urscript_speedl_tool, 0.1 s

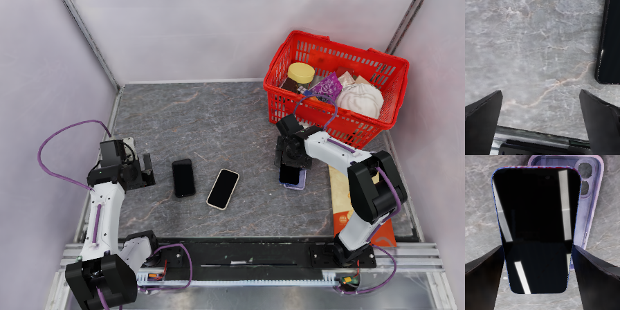R 178 911 461, 6 94 33, 99 0 -17, 72. L -340 842 373, -10 87 49, 98 0 20, 81. Camera 968, -3 87 49, 100 3 0

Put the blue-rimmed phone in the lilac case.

speedl(in_tool([0.000, 0.000, 0.000, 0.01, 0.00, -0.02]), a=5) # right
rq_move(71) # right
speedl(in_tool([0.000, 0.000, 0.000, 0.00, 0.00, 0.00]), a=5) # left
rq_move(0) # left
